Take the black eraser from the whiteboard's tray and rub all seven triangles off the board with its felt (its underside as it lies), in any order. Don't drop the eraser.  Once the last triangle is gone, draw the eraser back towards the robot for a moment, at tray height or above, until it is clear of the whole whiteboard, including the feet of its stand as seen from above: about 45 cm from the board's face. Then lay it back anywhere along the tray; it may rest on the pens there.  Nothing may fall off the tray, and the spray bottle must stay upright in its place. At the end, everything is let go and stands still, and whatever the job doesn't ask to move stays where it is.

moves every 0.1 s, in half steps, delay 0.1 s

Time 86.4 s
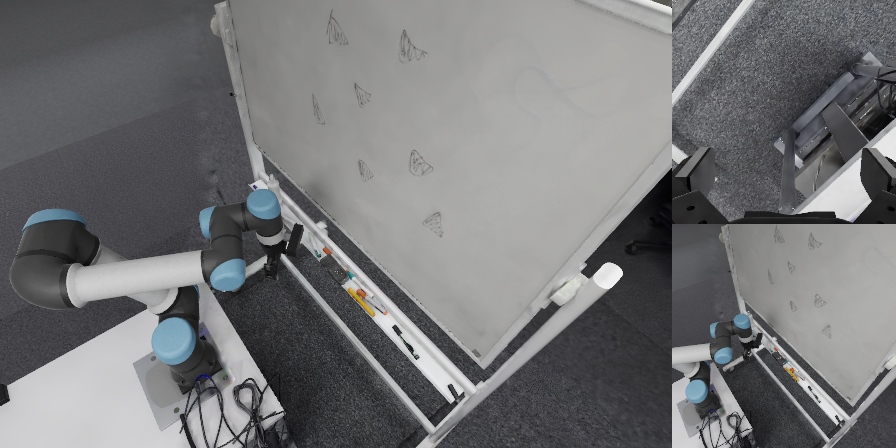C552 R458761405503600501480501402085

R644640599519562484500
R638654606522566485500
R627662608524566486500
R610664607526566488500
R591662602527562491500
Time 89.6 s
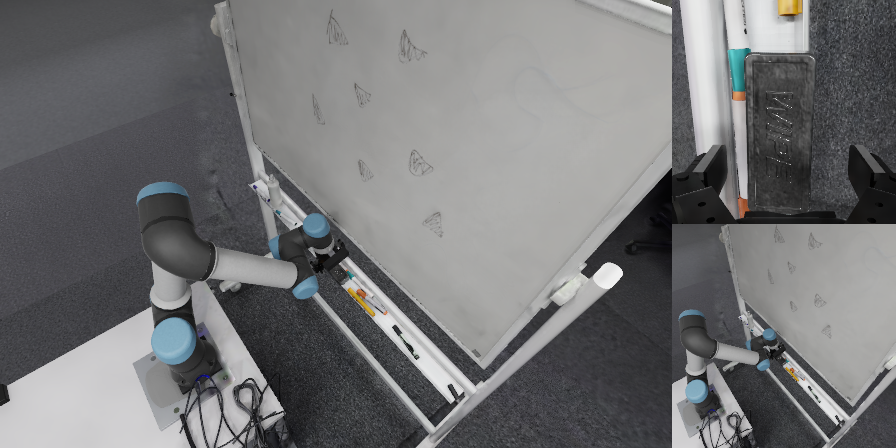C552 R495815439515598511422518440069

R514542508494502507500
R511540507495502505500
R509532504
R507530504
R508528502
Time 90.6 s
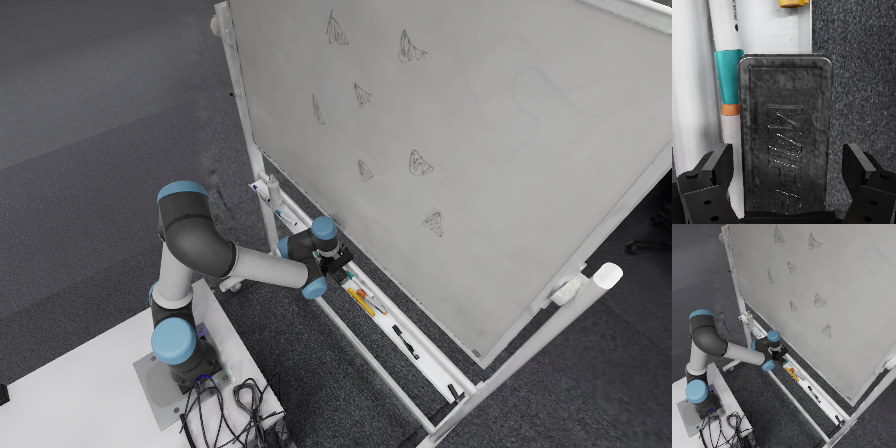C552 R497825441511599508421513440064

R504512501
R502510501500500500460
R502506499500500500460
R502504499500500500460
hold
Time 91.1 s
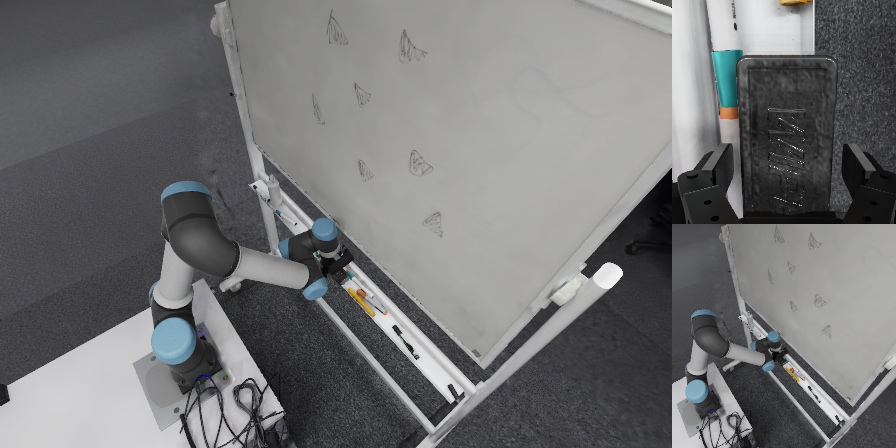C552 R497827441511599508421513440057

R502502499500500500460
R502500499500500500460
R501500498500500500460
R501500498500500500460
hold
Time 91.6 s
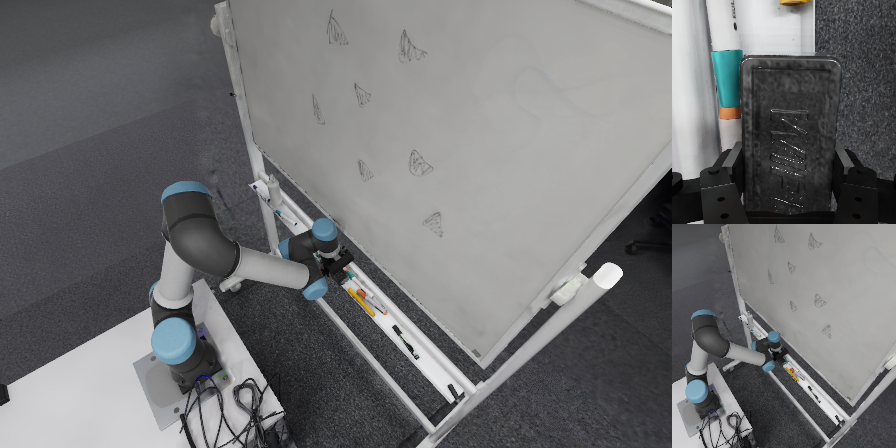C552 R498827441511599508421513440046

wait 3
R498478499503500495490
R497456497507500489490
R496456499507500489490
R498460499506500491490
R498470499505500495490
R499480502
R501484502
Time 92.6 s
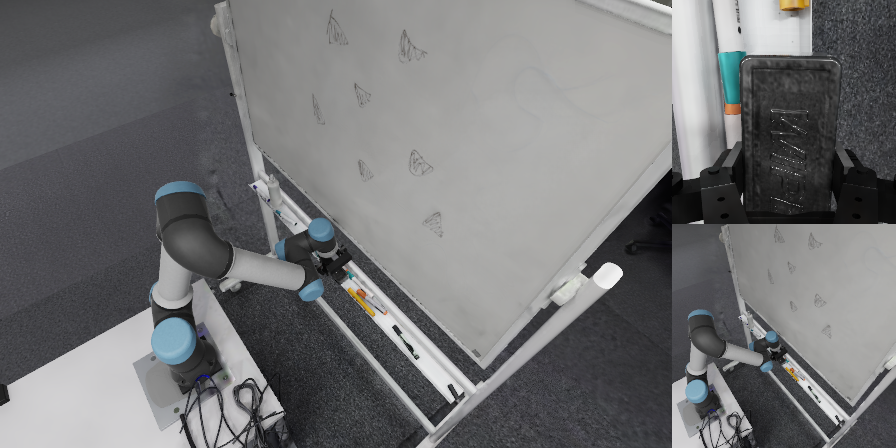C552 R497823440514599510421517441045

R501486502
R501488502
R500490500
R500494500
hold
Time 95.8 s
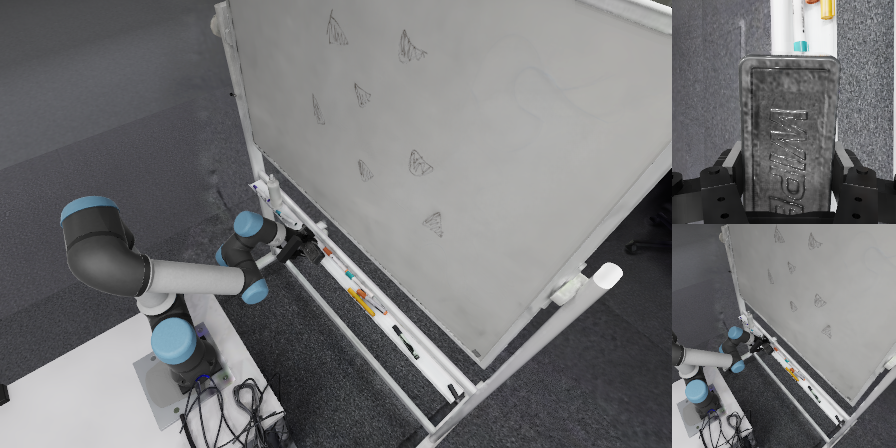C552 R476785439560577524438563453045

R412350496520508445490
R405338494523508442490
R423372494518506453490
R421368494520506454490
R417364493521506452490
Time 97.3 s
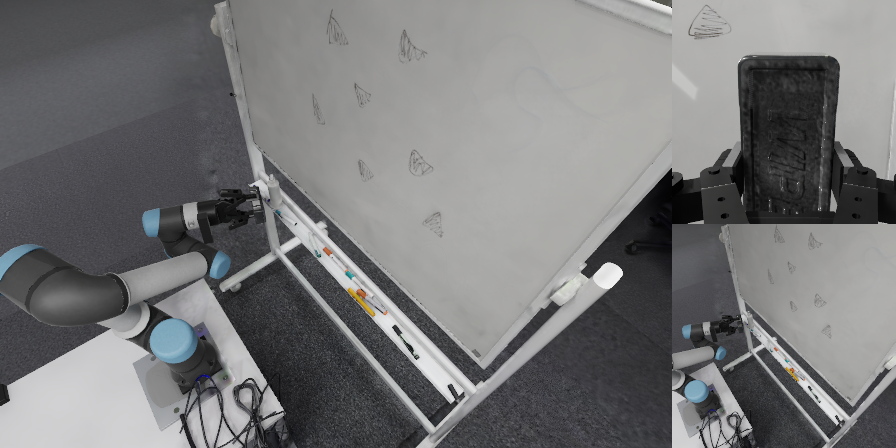C552 R440724437596503527502598481045

R474464497505502487490
R486482498503500495490
R492492500
R496496501
R498496501
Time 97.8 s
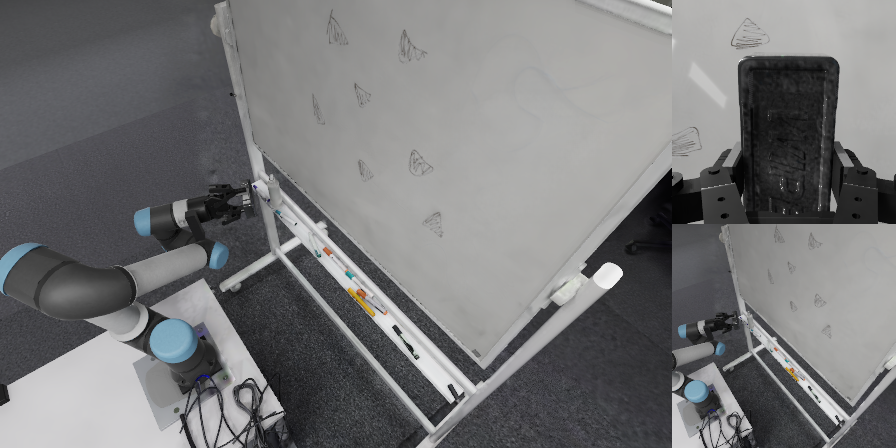C552 R436718436597495526509598484045

R498498499
hold
R516474494498504491490
R534452488496508482490
R559418480494512469490
R578396477490516460490
R590380474489520454490
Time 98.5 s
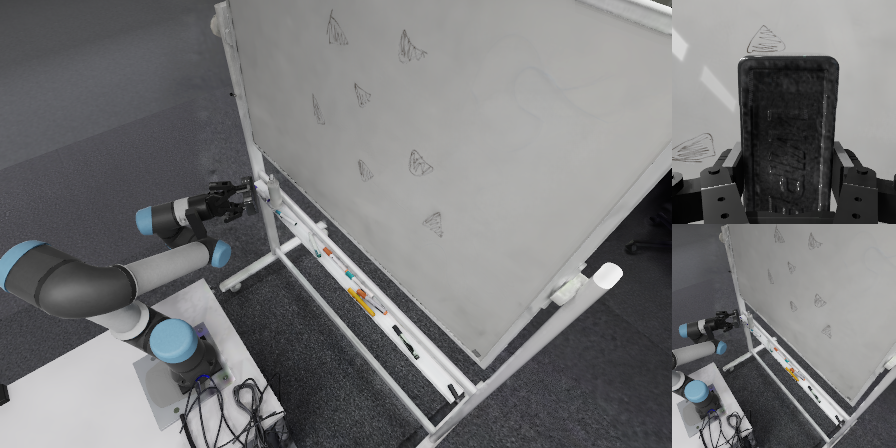C552 R439712435597489524515597483045

R598370472488522449490
R601366469486522449490
R603364469487522447490
R596374471486522451490
R590384474487520455490
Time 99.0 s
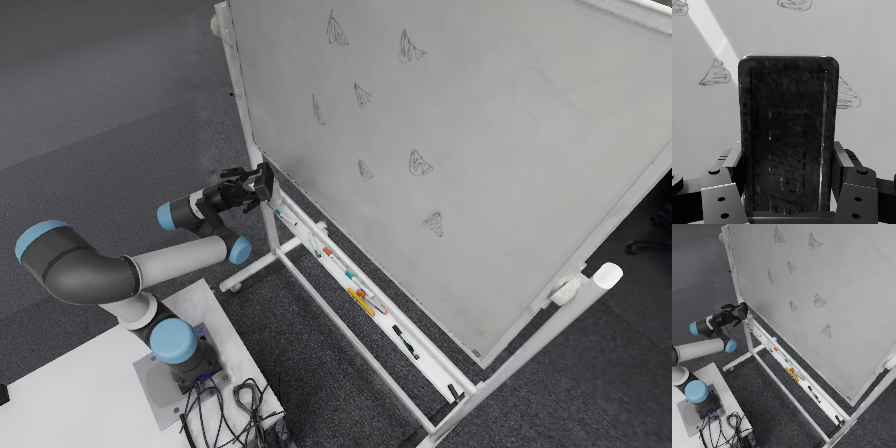C552 R453692431593466515537590476045

R565416480490514468490
R545446487493510480490
R527472493495506488490
R516490496497504495490
R511498499
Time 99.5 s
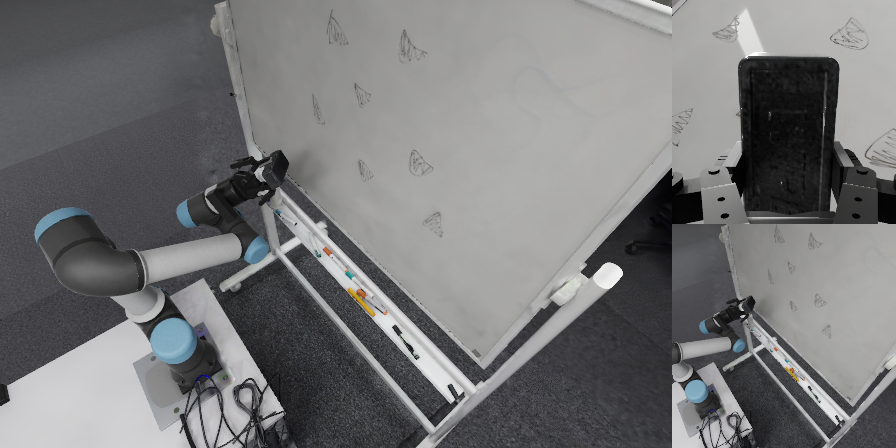C552 R462680428587452511549581469045

R508502500
R506504500
R504504501
hold
hold
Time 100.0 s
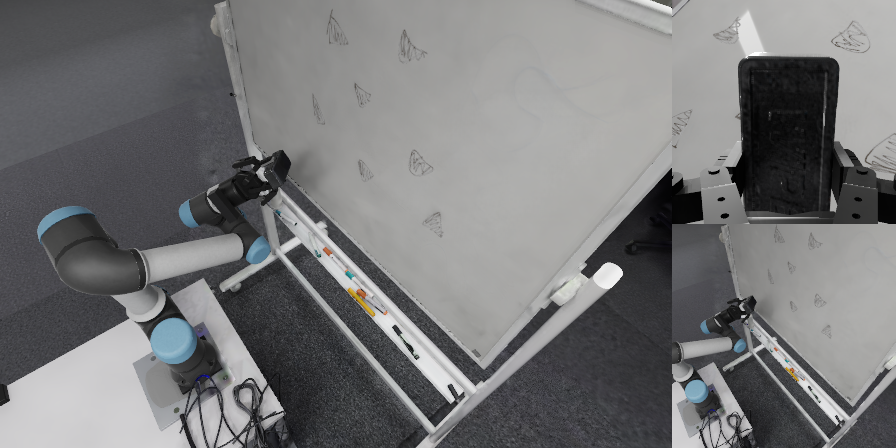C552 R463680428587451510549581468045

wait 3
R516482496499494504490
R531464492498490508490
R555436486496484515490
R573414480493478519490
R591394474491472525490
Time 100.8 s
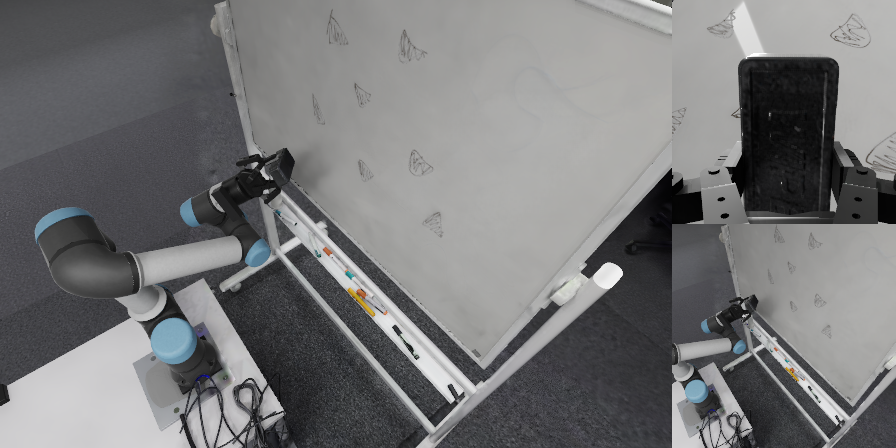C552 R467677428588454514548582468045

R603380471490468529490
R609372469492466531490
R612366467491466533490
R612364465491466533490
R610362465491466533490
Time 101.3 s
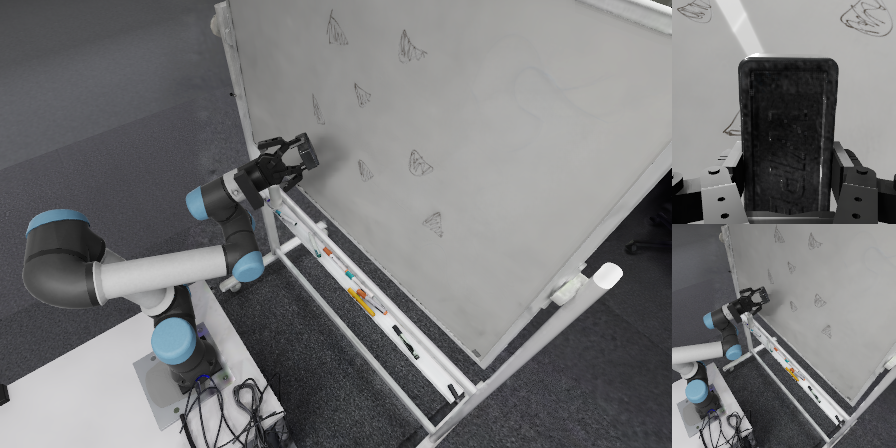C552 R484660425590469531540587471045

R580392471494474523490
R580390471494474523490
R582388472492472523490
R596380473491472525490
R609374471491470527490
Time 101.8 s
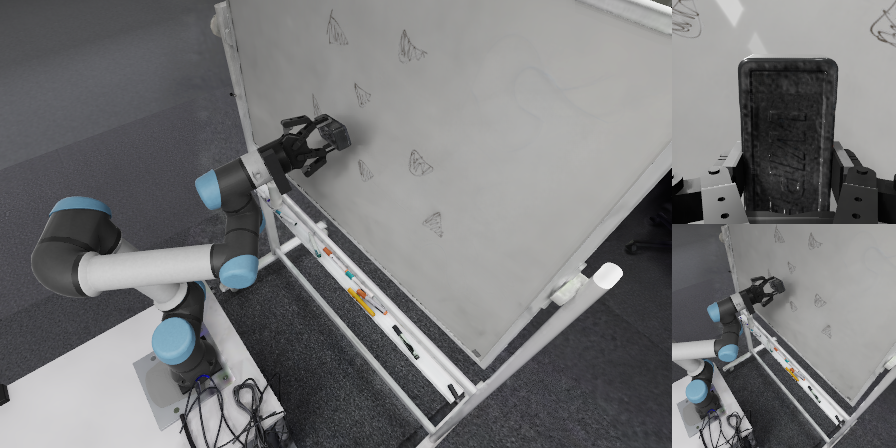C552 R499643421588483545532591472045

R615370470491472525490
R618368469494474523490
R620366467494478521490
R620366467495482517490
R591398474496488514490
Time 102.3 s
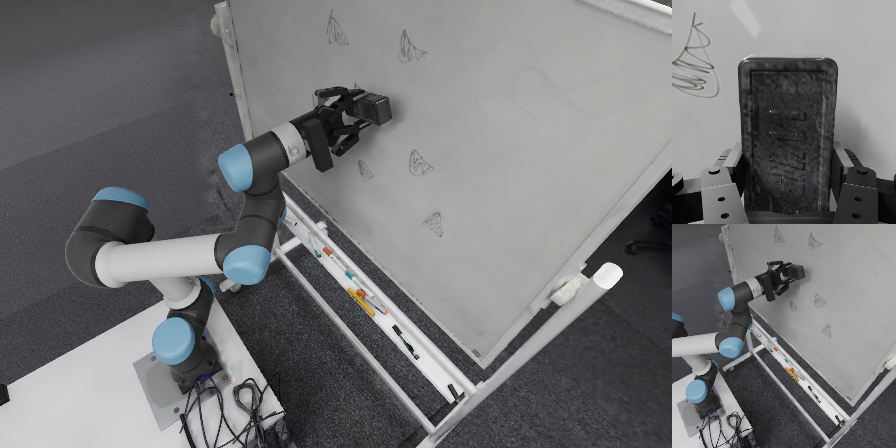C552 R516623417582496557524593472045

R591398474496490509490
R593398475496492507490
R589404478497494505490
R584410479498494506490
R560436485
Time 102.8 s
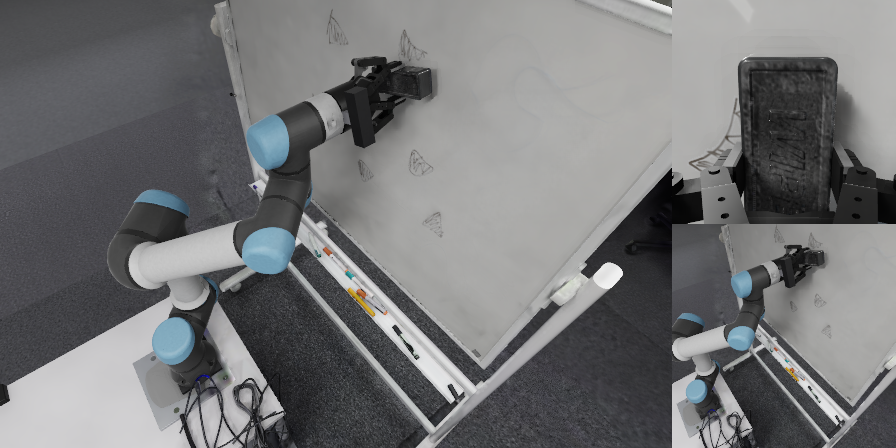C552 R531607413579502562521594472045

R538460489
R520480493
R511490497
R505496497
R503498497
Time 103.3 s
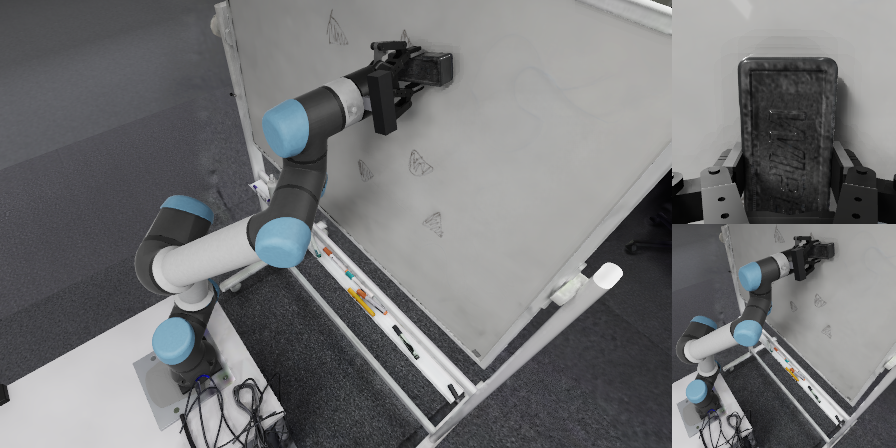C552 R537601412578503563520594472045

hold
hold
R508502508
R516504519
R507502529
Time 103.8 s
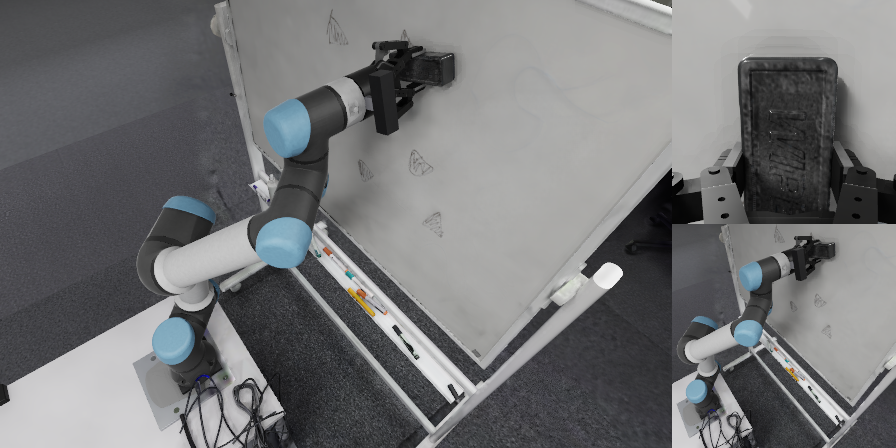C552 R537600411578503563519594472045

R497500536
R485496542
R478496544
R472494544
R468492545
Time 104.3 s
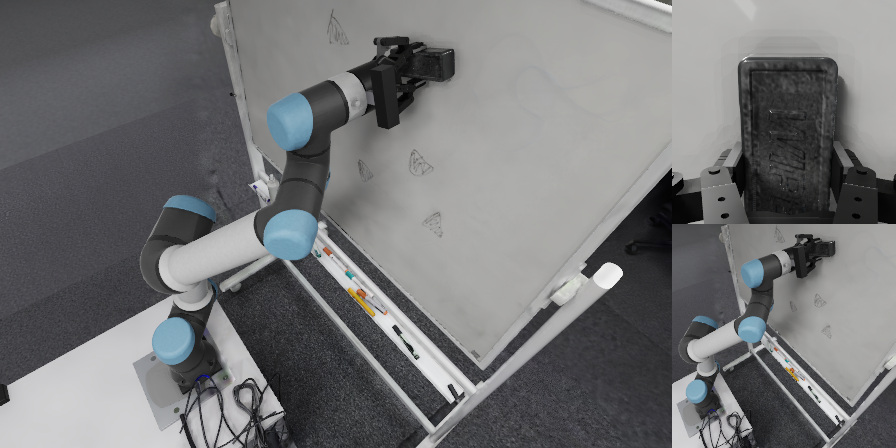C552 R538601416578503563519594472045

R461490548
R465490538
R463490540
R463490540
R460490543
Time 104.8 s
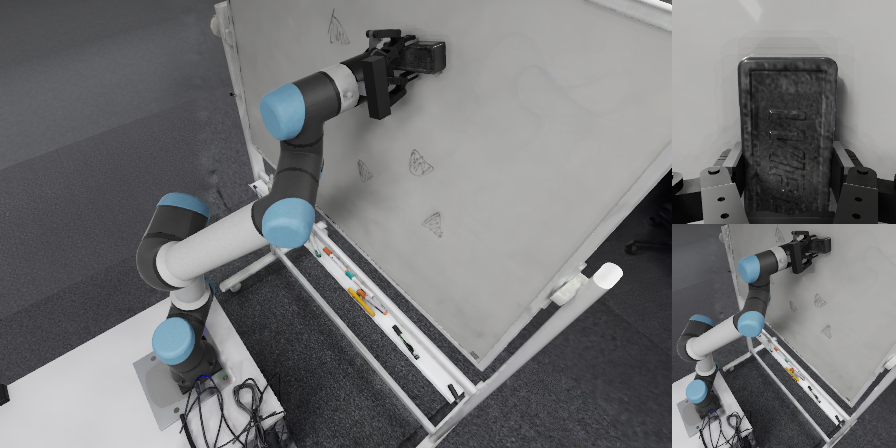C552 R535600421578503562519594471045

R457490545
R455492546
R454492548
R454492548
R455492546
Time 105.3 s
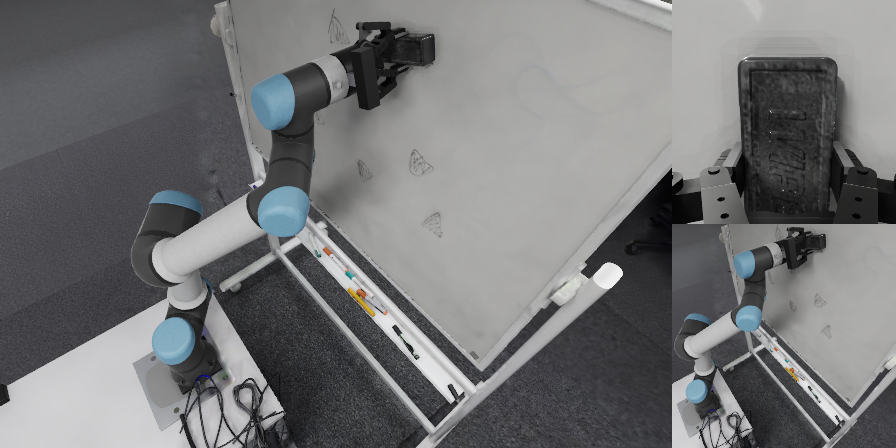C552 R531599426578503562519594471045

R455492546
R455492546
R455494546
R453494546
R453494546
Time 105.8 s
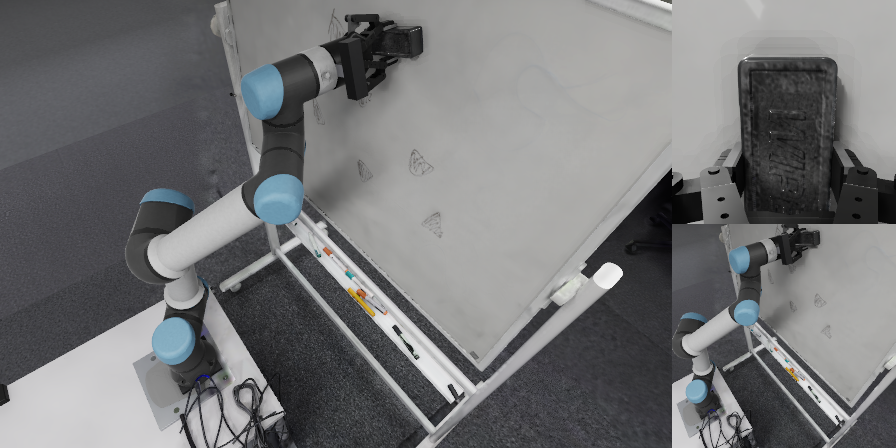C552 R526599432578503562519594471045

R453494546
R453494546
R455494544
R455496544
R455498544
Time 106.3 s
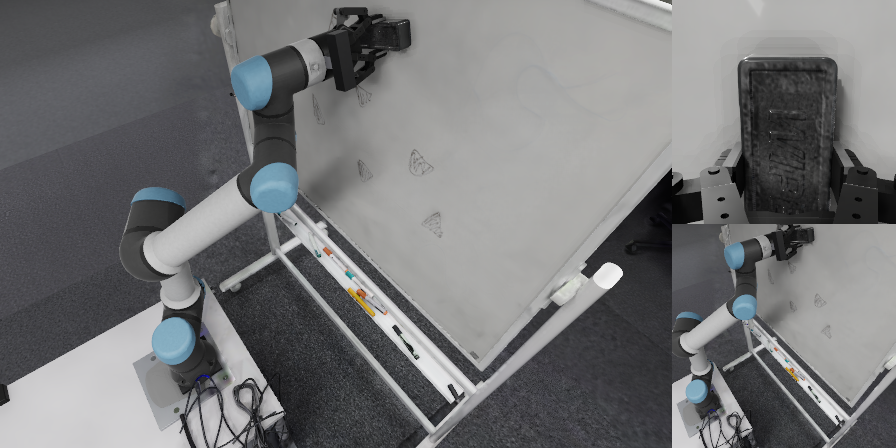C552 R521599438578503563519594471045

R455498544
R455500544
R453500544
R453500544
R453502544
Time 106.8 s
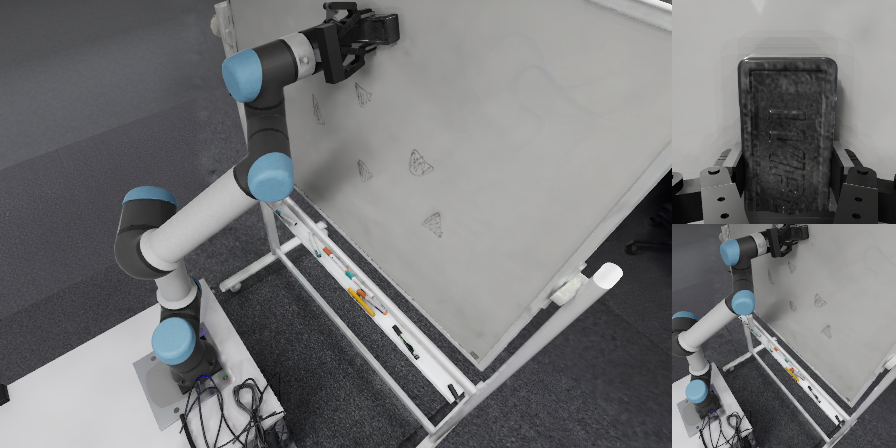C552 R516599443578503563519594471045

R456502542
R456504542
R456506540
R456508540
R456508540
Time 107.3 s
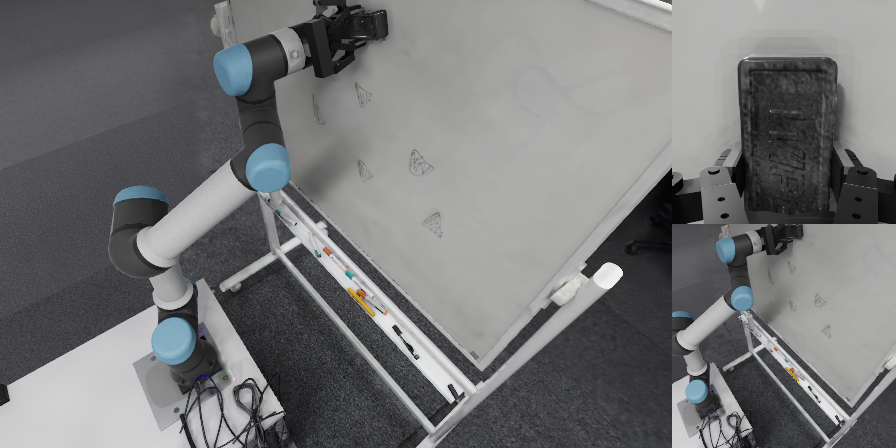C552 R512600449578503563519594471045

R456510540
R456510540
R456510540
R457510538
R459514537
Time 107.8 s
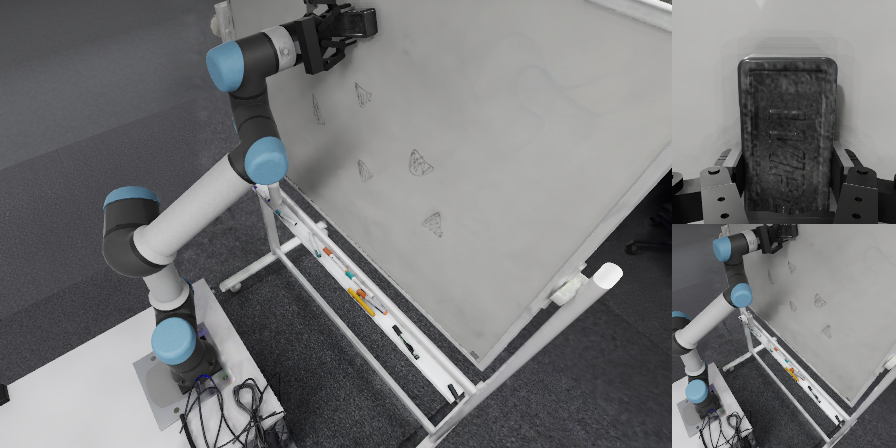C552 R507602455578503563519594471045

R460520535
R462524534
R463528532
R463530532
R463530532
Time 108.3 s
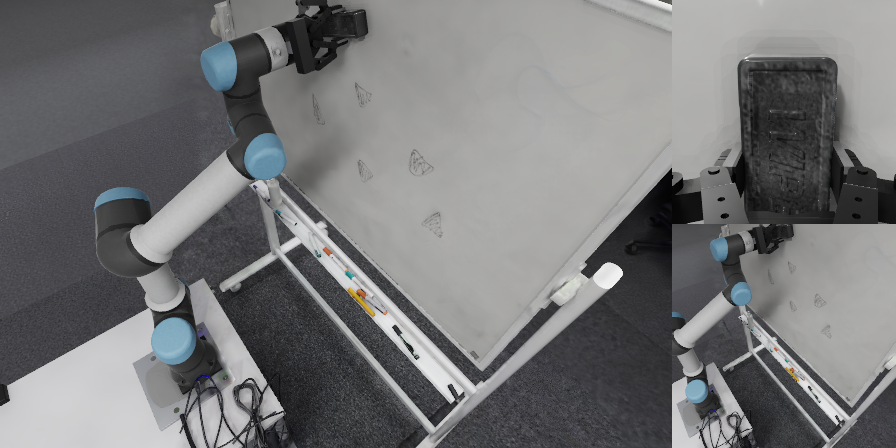C552 R503605460578503563519594471045

R463530530
R469534523
R473538518
R478542513
R479546511
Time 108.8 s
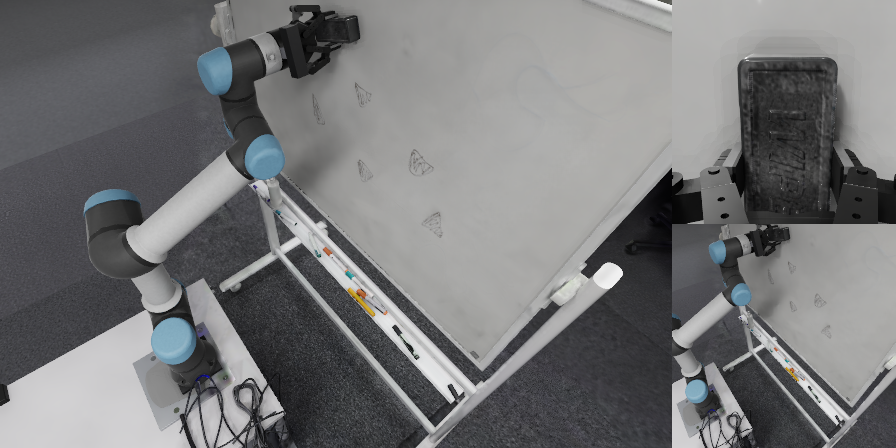C552 R499610463578503563519594471045

R481548510
R481550508
R484542506
R490542499
R493540494
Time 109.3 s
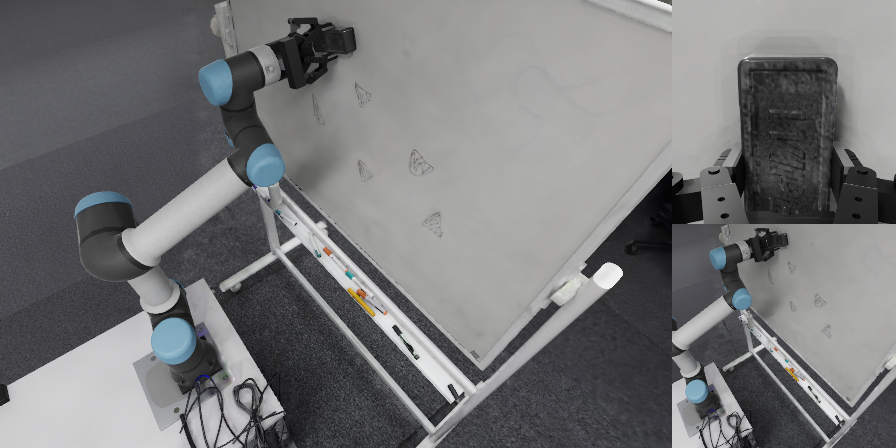C552 R498616465578503563520594471045

R497542489
R500544485
R503546482
R505546483
R505548481
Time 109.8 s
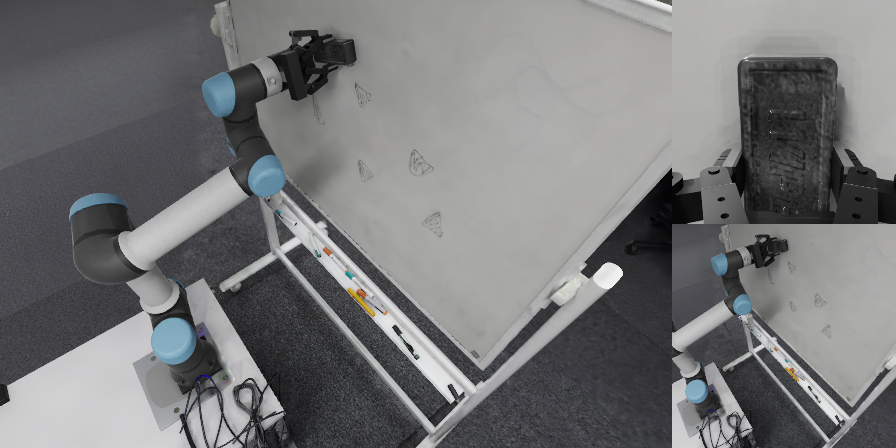C552 R498622463578503563520594472045

R504538485
R507536481
R510534478
R511534474
R514536471
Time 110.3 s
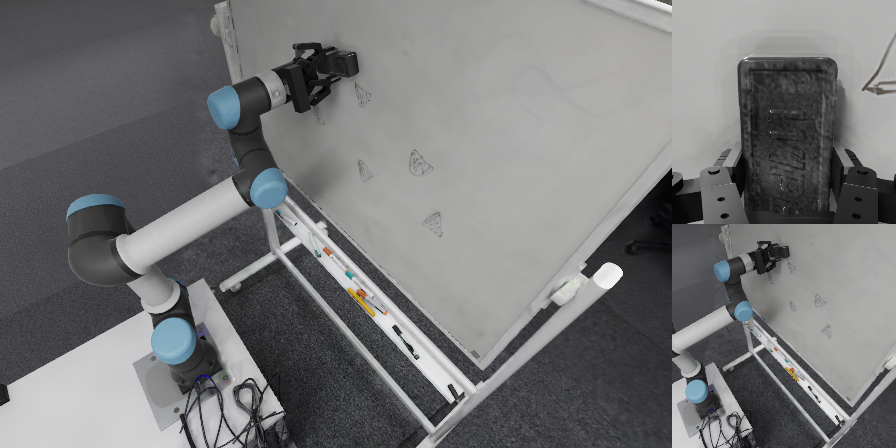C552 R500628461577503563520594472045

R516536469
R517536467
R517536467
R517536467
R517532465
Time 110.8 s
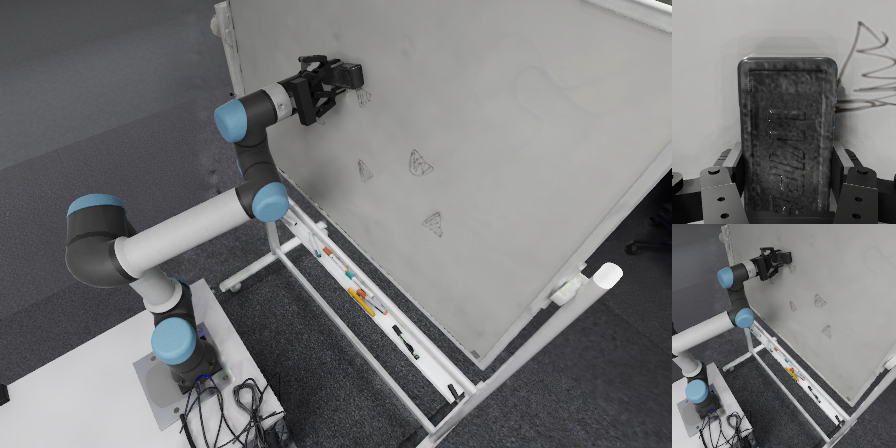C552 R503633457577503563520594472045

R519530466
R520526464
R522526462
R522524462
R522524462
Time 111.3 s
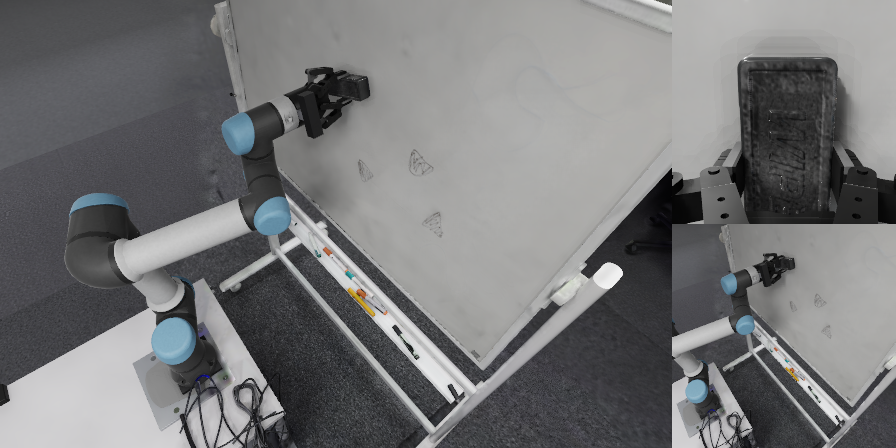C552 R506637452577503563520594472045

R522524462
R520524462
R522522462
R523520460
R523518460
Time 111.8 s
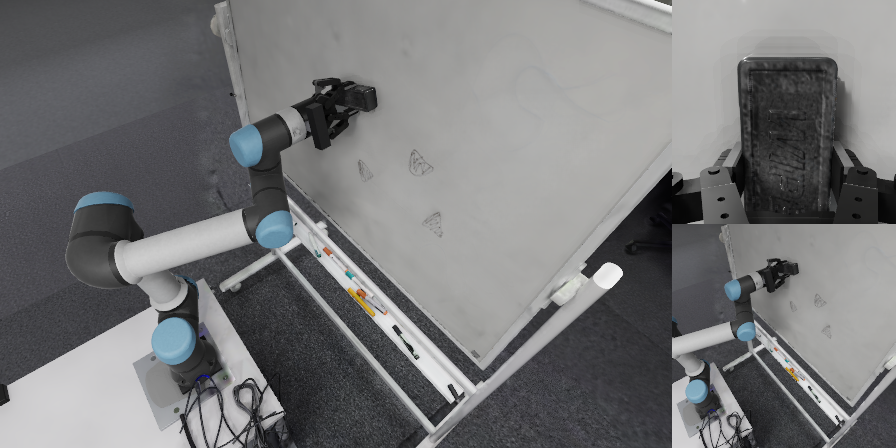C552 R510641447577503563520594472045

R523518460
R523516460
R525516461
R525516461
R526516463
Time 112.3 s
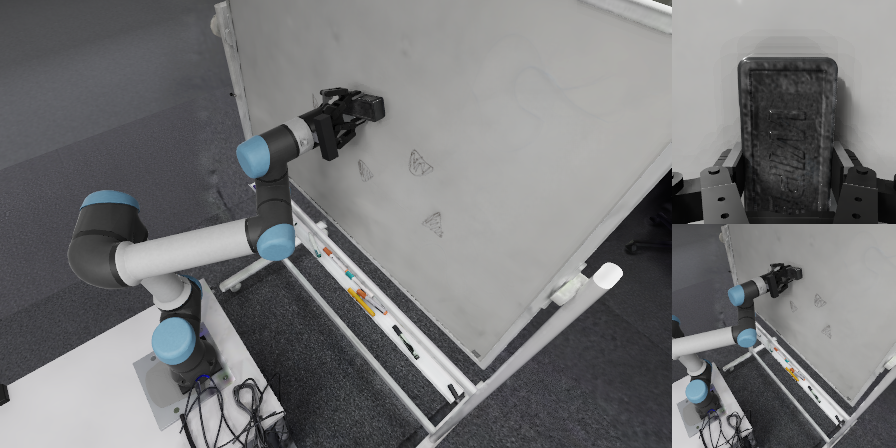C552 R514643441578503563519594472045

R528518464
R530518464
R532518465
R531518467
R531518467
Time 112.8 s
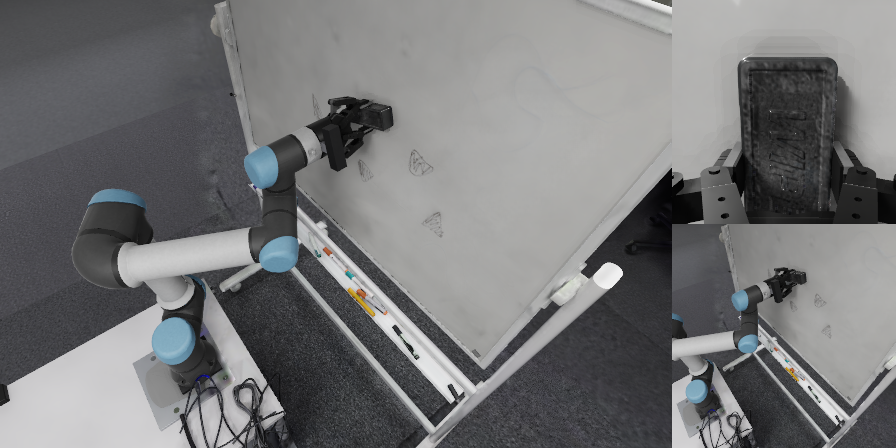C552 R519645436578503563520594472045

R532520465
R532520465
R532522465
R532522463
R532524463
